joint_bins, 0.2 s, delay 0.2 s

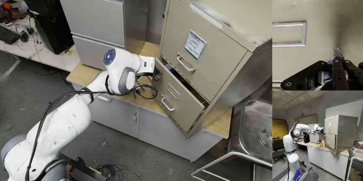R joints -10 1 -3 -102 -32 143 44, 697 -204 397, 59 -45 -67, 61 79 0, 0. Camera 114 -339 1104, 50 23 -83, 44 -90 1

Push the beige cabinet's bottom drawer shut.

128 128 128 128 127 128 129 0
